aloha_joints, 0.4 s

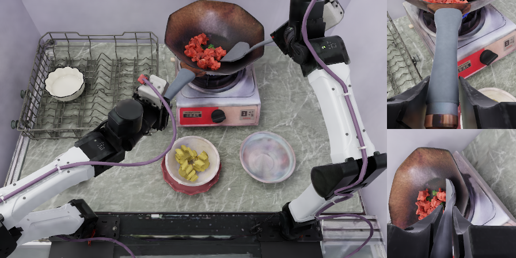R joints 13 93 112 -50 22 52, 439 -237 372, 86 -18 -48, -46 -70 -55, 12. L joints -46 61 47 0 -18 -4, 287 74 259, 86 -46 -22, -47 -88 -1, 35. Camera -179 23 956, 48 -4 -87, -1 -100 4
[-0.805, 1.060, 0.820, -0.003, -0.307, -0.070, 0.39, 0.233, 1.630, 1.947, -0.872, 0.389, 0.909, 0.14]

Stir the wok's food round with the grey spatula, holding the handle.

[-0.803, 1.064, 0.823, 0.039, -0.307, -0.056, 0.00, 0.277, 1.852, 2.181, -0.846, 0.387, 0.927, 0.00]
